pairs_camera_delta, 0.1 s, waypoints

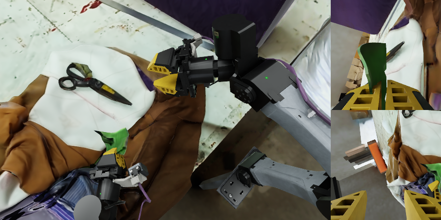R -22 -81 487, -95 4 32, 27 64 72, 39. L -140 119 597, 4 -82 57, 37 54 76, 2. Camera 759, 0 -37 -93

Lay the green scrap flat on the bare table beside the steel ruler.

R: position x=+7 y=-14 z=-12 rotation rx=+0.2 ry=-3.0 rz=+4.4 grip=+1 | L: position x=+1 y=+0 z=+0 rotation rx=-0.1 ry=+0.2 rz=+0.1 grip=-2
